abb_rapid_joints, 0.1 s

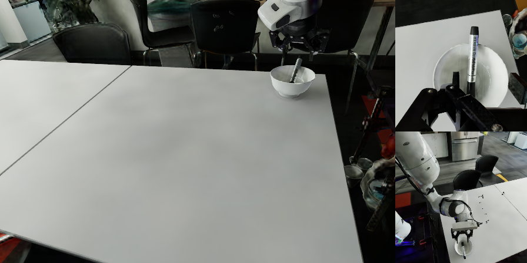R joints -11 17 -9 -142 -59 148 -43, 396 -229 127, -13 -50 -86, -97 24 0, 66. Camera 462 493 405, 26 -75 -61, -96 -27 -8
MoveAbsJ [-11.1,17.0,-9.5,-142.4,-59.2,147.6,-42.9], vmax, fine, tool0;
g_MoveTo 66.0;

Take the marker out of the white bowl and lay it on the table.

MoveAbsJ [-11.0,17.5,-9.5,-142.2,-59.4,147.6,-42.5], vmax, fine, tool0;
g_MoveTo 63.7;
